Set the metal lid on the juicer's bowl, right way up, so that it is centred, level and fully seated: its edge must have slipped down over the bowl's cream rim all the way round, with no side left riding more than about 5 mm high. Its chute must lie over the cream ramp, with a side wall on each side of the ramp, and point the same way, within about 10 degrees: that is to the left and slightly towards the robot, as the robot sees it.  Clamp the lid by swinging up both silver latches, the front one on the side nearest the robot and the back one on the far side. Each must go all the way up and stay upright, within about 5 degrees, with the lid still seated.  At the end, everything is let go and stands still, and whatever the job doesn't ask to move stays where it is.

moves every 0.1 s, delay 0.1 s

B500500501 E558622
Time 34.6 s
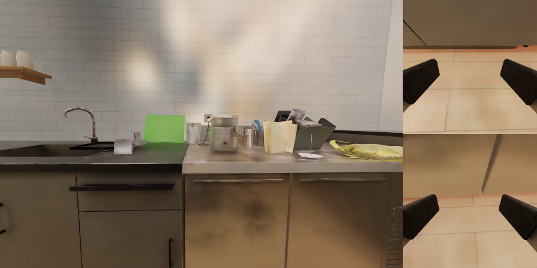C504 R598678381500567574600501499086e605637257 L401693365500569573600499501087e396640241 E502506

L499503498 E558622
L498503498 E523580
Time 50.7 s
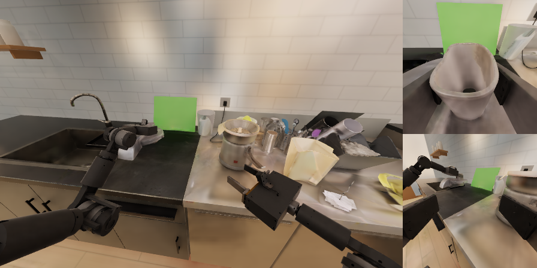C528 R532583339438509578578500562086e624618249 L426587438519535592598499480044e404604317 E511528

L537470472501515500490
L537469472501515500490
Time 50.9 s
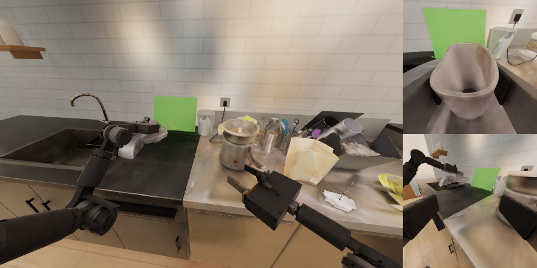C528 R532583339438509578578500562086e624618249 L434581433530534589595499469045e402603317 E511528

L537469472501515500490
L537469472501514500490
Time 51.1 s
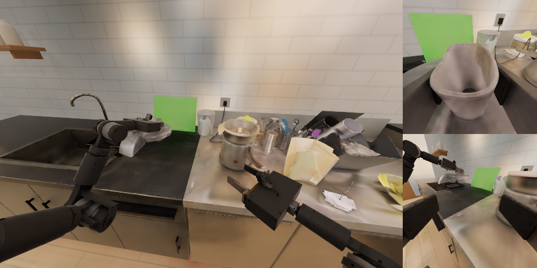C528 R532583339438509578578500562086e624618249 L442575426539534585591499459045e402600319 E511528

L537469472501515500490
L537469472501515500490
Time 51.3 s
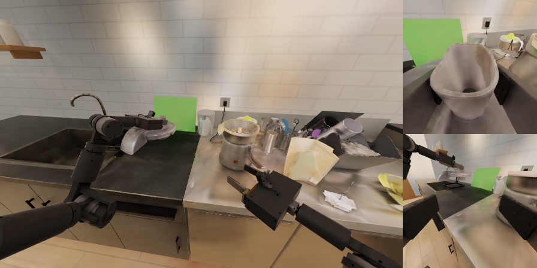C528 R532583339438509578578500562086e624618249 L450568420548534581586499449045e402597321 E511528

L537469472501515500490
L537469472502515500490
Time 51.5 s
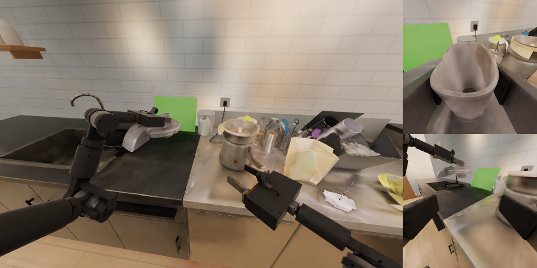C528 R532583339438509578578500562086e624618249 L457562415557534575580499440045e402594323 E511528

L537469472502515500490
L537469472501515500490
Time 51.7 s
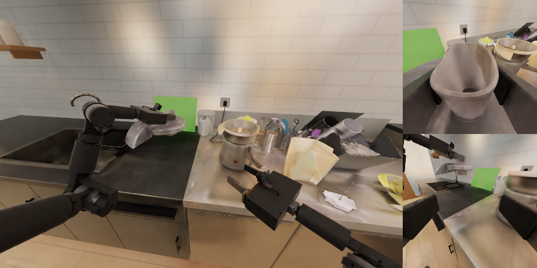C528 R532583339438509578578500562086e624618249 L465556409565533569573500432045e403589325 E511528

L537468471501515500490
L537468471501514500490
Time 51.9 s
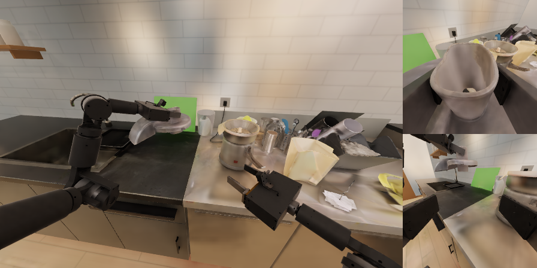C528 R532584339438509578578500562086e624618249 L473550403572533561565500424044e405584327 E511528

L522481483501508500490
L506493495
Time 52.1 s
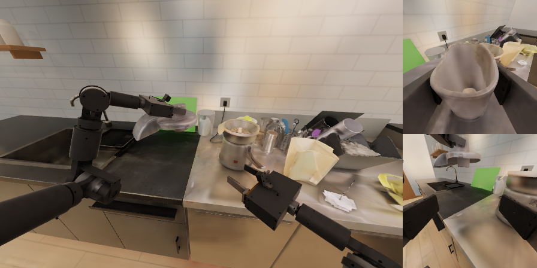C528 R532584339438509578578500562086e624618249 L480545397577533555558500418044e407580328 E511528

hold
hold
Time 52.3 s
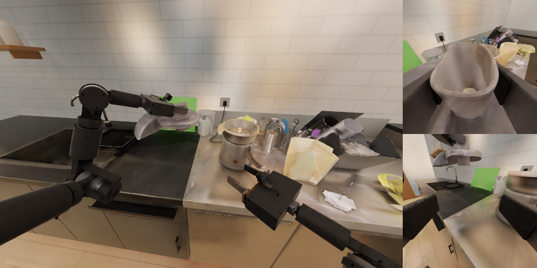C528 R532583339438509578578500562086e624618249 L481544396578533554557500418044e407579328 E511528

hold
B505498495
B510496490
B514494486
B517492483
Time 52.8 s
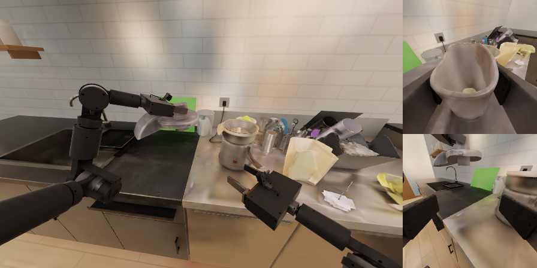C528 R532583339438509578578500562086e624618249 L481544396578533554557500418044e407579328 E511528

B518492482
B518492481
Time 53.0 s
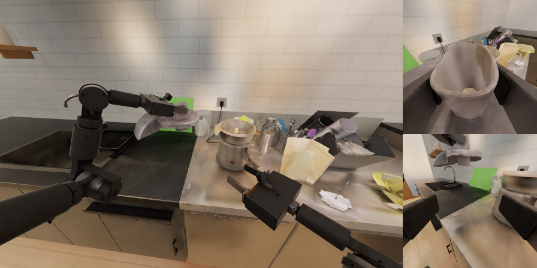C528 R532583339438509578578500562086e624618249 L481544396578533554557500418044e407579328 E511528

B518492481
B518492482
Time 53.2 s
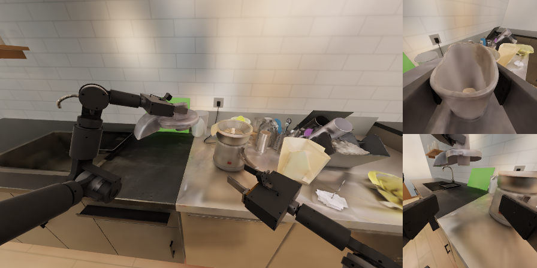C528 R532583339438509578578500562086e624618249 L481544396578533554557500418044e407579328 E511528

B518492482
B518492482
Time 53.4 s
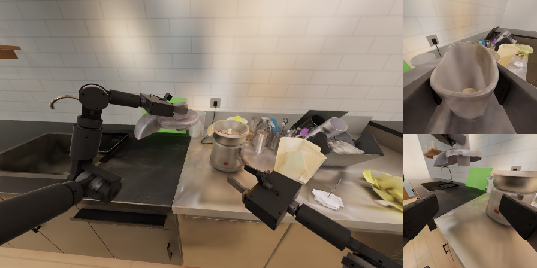C528 R532583339438509578578500562086e624618249 L481544396578533554557500418044e407579328 E511528

B518492481
B518492481
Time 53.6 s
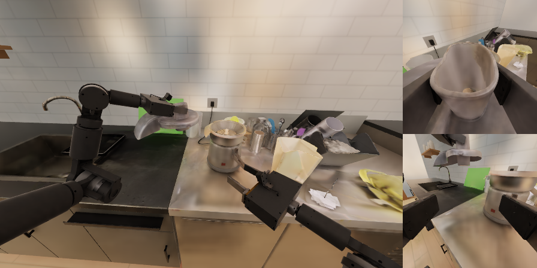C528 R532583339438509578578500562086e624618249 L481544396578533554557501418044e407579328 E511528

B518492481
B518493481
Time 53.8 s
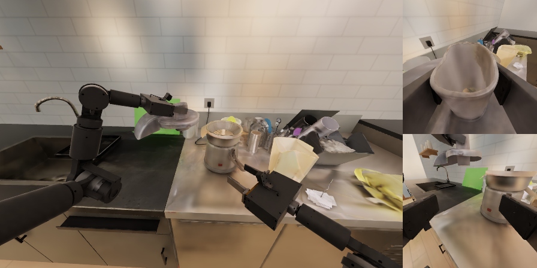C528 R532583339438509578578500562086e624618249 L481544396578533554557501418044e407579328 E511528

B518493481
B517493482
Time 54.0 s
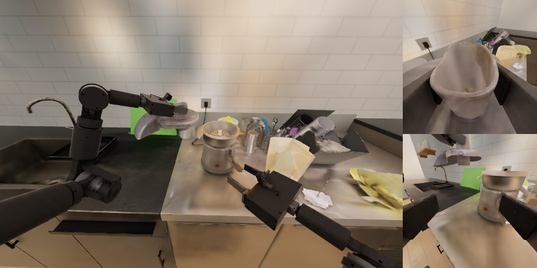C528 R532583339438509578578500562086e624618249 L481544396578533554557501418044e407579328 E511528

B517492482
B517492482
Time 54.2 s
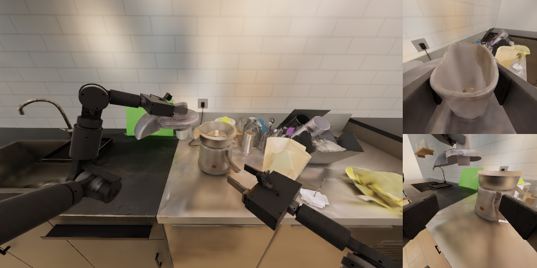C528 R532583339438509578578500562086e624618249 L481544396578533554557501418044e407579328 E511528

B518492481
B518492481
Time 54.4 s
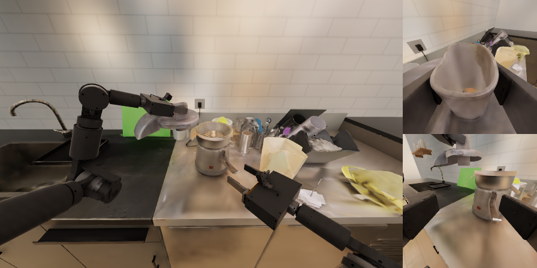C528 R532583339438509578578500562086e624618249 L481544396578533554557501418044e407579328 E511528

B518492481
B518492482
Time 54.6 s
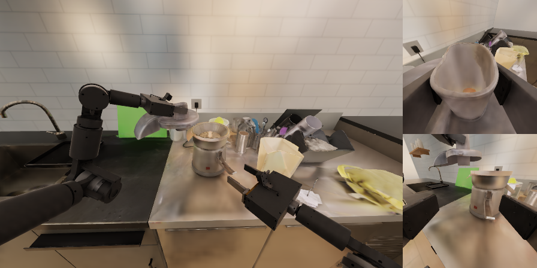C528 R532583339438509578578500562086e624618249 L481544396578533554557501418044e407579328 E511528

B518493482
B518493482
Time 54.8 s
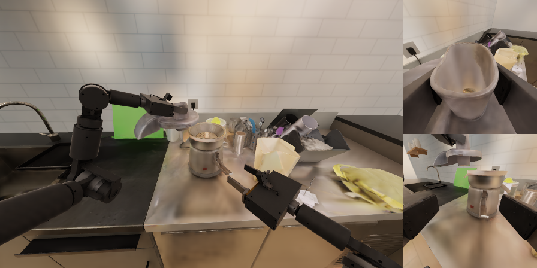C528 R532583339438509578578500562086e624618249 L481544396578533554557501418044e407579328 E511528

B518493481
B518492481
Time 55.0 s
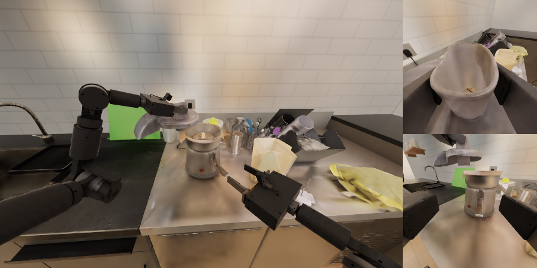C528 R532583339438509578578500562086e624618249 L481544396578533554557501418044e407579328 E511528

B518492481
B518492481
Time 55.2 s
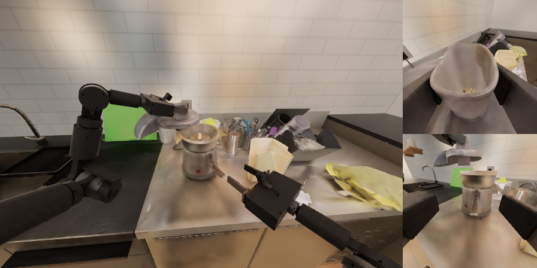C528 R532583339438509578578500562086e624618249 L481544396578533554557501418044e407579328 E511528

B518493482
B518493482
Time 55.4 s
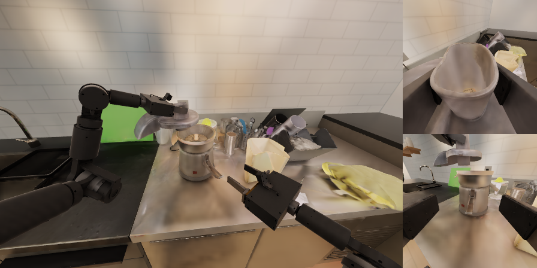C528 R532583339438509578578500562086e624618249 L481544396578533554557501418044e407579328 E511528

B513495487
B509496492
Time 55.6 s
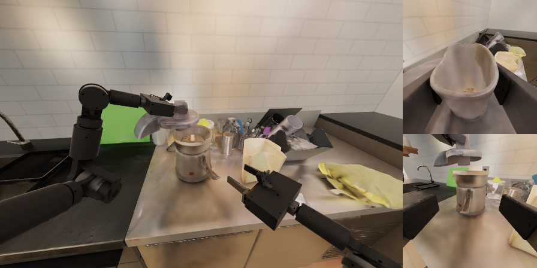C528 R532583339438509578578500562086e624618249 L481544396578533554557501418044e407579328 E511528

B505498495
hold
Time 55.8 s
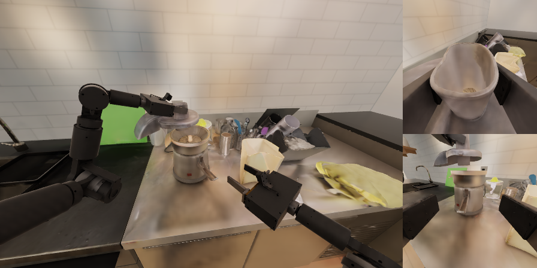C528 R532583339438509578578500562086e624618249 L481544396578533554557501418044e407579328 E511528

hold
hold
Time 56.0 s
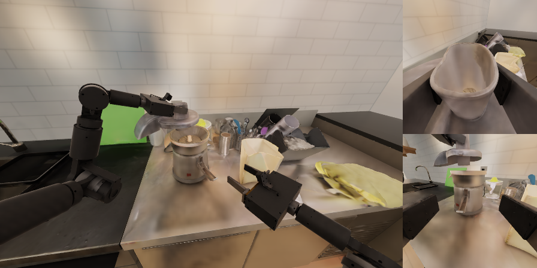C528 R532583339438509578578500562086e624618249 L481544396578533554557501418044e407579328 E511528

hold
L514500493e508501500
L540500479500501500490e523503498
L546500474e527504498
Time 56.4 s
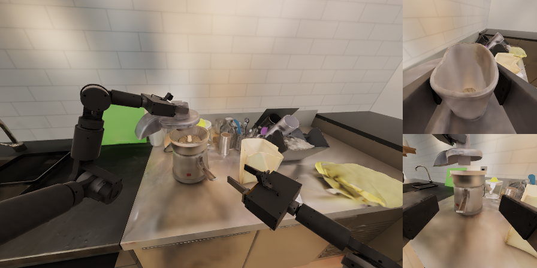C528 R532583339438509578578500562086e624618249 L485544395577533554557501418044e410580328 E511528

L524499486e514502498
L505500497
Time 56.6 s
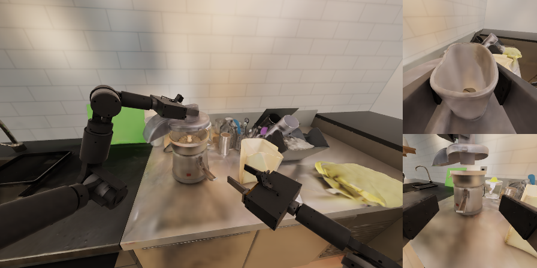C528 R532583339438509578578500562086e624618249 L494544389578533553556500417044e414580328 E511528

hold
hold
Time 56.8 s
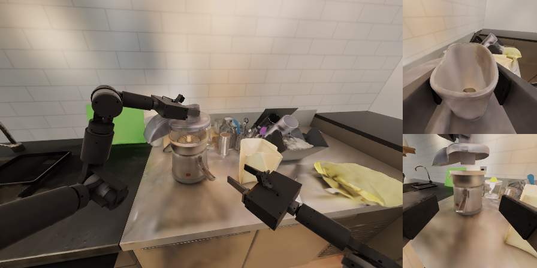C528 R532583339438509578578500562086e624618249 L494544389578533553556501417044e415580328 E511528

hold
R500500500500500500460 L498506501
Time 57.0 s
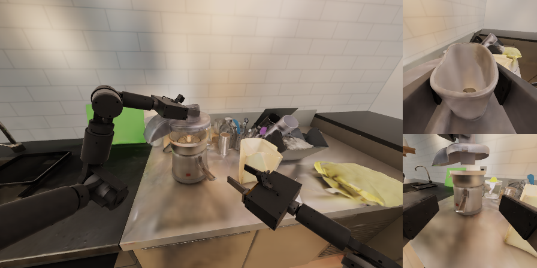C528 R532583339438509578578500562086e624618249 L494544389578533553556501417044e415581328 E511528

R500500500500500500460 L498512501499500500490
R501500500500500500460 L497514501
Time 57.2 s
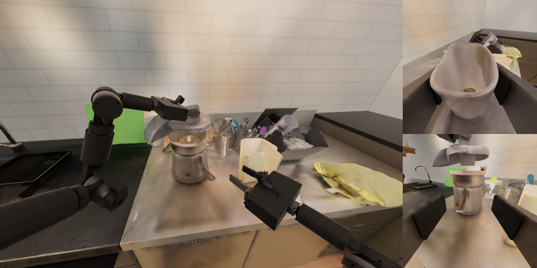C528 R532583339438509578578500562057e624618249 L494546389578533553556500417044e415582327 E511528

R500500500500500500460 L497513501499500501490
R500500500500500500465e506496502 L498509501
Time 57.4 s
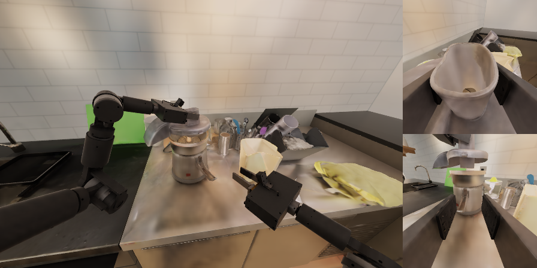C528 R532584339438509578578500562026e625618249 L493549389578533553556500417044e414584327 E511528

R500500500500500500481e506495502 L500509500
L500511500
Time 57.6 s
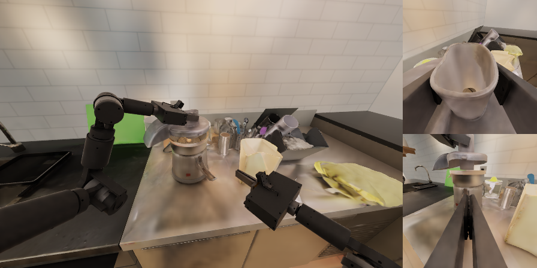C528 R532584340438509578578500562000e625618249 L493551389578534553556500417044e414585326 E511528

L500511500
L500510500
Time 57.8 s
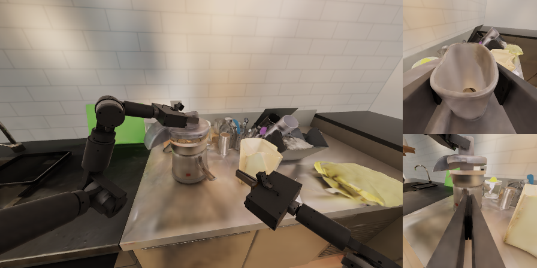C528 R533584340438509578578499562000e626617249 L493553389578534553556500417044e414587326 E511528

L500509500
L500508500
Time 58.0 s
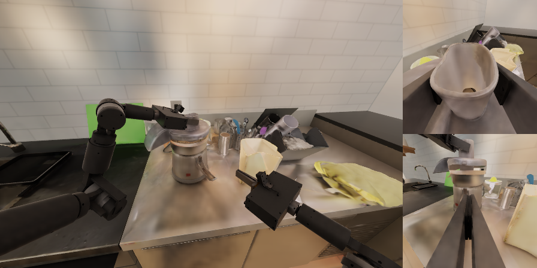C528 R532584340438509578578500562000e626617249 L493555389578534553556500417044e413589325 E511528

L500505500
L500505500
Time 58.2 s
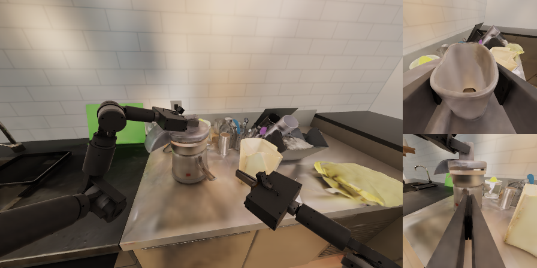C528 R532584340438509578578500562000e626617249 L493557389578534552556500417044e413590324 E511528

L500506500
L500506500
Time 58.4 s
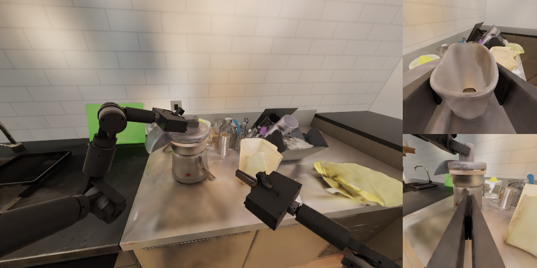C528 R532584340438509578578500562000e626617249 L493558389578534553556500417044e413591324 E511528

L500504500
L500504500
